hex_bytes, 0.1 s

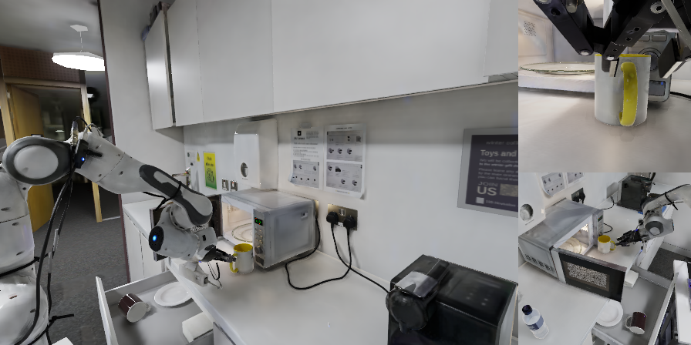R -128 467 924, 53 53 66, 78 -1 -62, 46. Camera 556, 0 15 99, 100 2 0

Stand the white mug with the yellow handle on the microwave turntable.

801800837800800800788
